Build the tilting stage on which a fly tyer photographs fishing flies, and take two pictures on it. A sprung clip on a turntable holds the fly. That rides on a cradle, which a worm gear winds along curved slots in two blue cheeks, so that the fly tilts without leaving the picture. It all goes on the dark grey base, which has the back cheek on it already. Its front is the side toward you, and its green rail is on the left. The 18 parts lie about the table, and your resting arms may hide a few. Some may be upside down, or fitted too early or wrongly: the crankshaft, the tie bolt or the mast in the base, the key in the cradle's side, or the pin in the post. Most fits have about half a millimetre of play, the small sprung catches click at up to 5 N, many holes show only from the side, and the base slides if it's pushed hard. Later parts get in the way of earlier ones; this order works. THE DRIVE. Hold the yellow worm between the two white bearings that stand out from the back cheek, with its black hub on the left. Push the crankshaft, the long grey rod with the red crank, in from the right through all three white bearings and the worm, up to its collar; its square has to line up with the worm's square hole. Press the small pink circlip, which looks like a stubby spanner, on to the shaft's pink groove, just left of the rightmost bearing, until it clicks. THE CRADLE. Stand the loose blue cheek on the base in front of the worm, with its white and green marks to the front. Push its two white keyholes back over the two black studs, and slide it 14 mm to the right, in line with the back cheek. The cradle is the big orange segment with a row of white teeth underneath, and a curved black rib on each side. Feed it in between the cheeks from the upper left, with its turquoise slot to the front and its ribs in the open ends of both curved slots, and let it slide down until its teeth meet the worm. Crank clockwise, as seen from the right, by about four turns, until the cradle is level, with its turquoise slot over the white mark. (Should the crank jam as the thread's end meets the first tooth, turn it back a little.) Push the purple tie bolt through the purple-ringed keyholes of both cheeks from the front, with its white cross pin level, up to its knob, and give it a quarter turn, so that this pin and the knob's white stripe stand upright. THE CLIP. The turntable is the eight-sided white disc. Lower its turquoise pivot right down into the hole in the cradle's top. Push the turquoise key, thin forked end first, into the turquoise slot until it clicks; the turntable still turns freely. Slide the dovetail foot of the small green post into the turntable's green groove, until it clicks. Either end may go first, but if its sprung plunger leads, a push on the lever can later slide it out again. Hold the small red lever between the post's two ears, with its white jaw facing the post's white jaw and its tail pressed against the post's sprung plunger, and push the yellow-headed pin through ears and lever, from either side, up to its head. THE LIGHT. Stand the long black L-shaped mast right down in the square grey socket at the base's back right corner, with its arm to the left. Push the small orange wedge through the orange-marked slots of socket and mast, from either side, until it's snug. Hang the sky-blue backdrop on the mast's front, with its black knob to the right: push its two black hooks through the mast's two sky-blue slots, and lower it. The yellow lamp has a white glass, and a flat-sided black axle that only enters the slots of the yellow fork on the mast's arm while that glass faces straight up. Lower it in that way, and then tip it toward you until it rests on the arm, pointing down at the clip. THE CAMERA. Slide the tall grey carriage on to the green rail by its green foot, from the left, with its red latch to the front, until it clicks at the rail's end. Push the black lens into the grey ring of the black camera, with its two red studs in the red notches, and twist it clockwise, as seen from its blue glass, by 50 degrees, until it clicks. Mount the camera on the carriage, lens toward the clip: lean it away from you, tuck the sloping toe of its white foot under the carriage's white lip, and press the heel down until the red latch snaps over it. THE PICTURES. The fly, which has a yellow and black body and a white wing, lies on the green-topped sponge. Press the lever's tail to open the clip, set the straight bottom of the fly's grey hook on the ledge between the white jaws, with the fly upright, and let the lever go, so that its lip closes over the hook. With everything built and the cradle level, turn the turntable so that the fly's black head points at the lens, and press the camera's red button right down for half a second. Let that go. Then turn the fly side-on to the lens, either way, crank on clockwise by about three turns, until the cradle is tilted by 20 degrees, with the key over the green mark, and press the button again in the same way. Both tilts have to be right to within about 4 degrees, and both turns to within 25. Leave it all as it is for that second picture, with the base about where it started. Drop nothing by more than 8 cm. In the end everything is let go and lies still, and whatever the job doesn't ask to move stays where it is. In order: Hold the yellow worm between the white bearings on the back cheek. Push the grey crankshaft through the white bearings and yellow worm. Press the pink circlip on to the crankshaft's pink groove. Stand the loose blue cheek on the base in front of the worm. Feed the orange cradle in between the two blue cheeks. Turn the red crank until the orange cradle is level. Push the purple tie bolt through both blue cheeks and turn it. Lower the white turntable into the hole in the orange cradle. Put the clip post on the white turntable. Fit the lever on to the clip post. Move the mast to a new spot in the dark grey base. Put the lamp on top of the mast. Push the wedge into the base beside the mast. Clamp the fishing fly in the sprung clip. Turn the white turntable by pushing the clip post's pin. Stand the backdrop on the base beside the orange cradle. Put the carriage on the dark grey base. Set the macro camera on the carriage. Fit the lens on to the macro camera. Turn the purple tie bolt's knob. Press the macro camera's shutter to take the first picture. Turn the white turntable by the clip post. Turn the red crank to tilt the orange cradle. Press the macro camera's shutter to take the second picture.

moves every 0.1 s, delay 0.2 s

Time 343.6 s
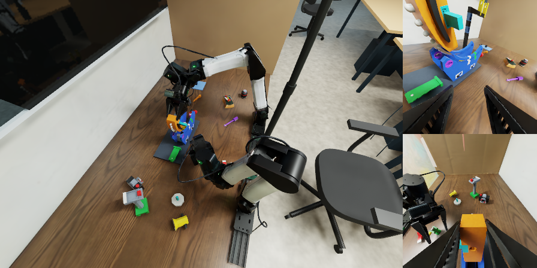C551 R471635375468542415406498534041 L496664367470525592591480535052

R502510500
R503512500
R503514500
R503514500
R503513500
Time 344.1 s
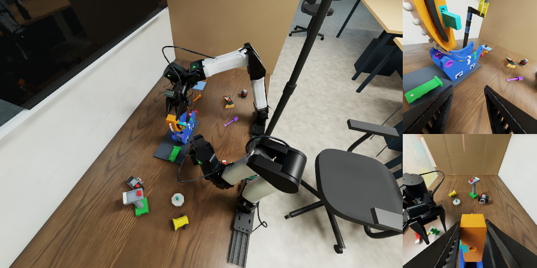C551 R471635375467542415406497534041 L496664367470525592591480535052

R503514500
R503513500
R503513500499500497490
R503513500499500497490
R503513500499500496490
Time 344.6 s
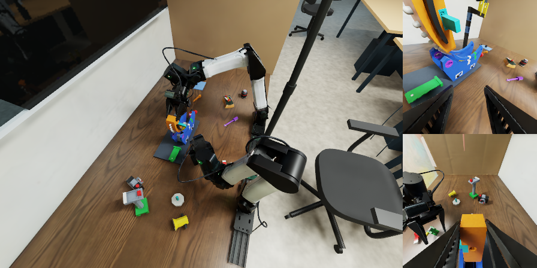C551 R471636375467541415406496534041 L496664367470525592591480535052

R503513500500500496490
R503513500500500496490
R503512500500500496490
R502512501500500496490
R501512501500501496490
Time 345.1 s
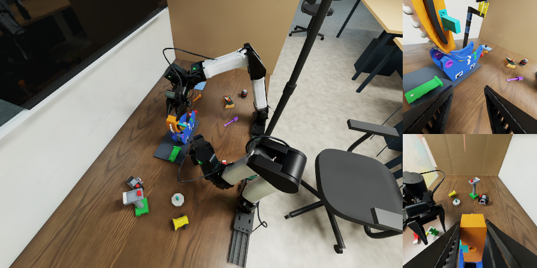C551 R471636375468540414406495533041 L496664367470525592591480535052

R500510501501501497490
R497503501
R497501500
R497500500
R498500500
